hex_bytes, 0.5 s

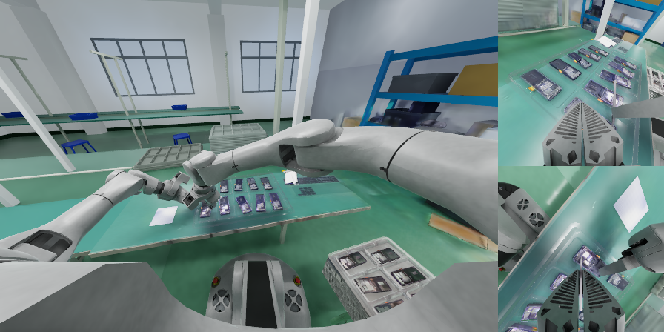R -200 532 516, -11 92 38, -74 -33 58, 7. L -247 553 580, 59 70 40, 70 -20 -69, 0. Base. Camera 586, -1 50 86, 100 2 0

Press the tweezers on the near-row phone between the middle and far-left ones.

8157FF8457F17F97FDFFF7DF7F38237FF80B7FDFFF800800800
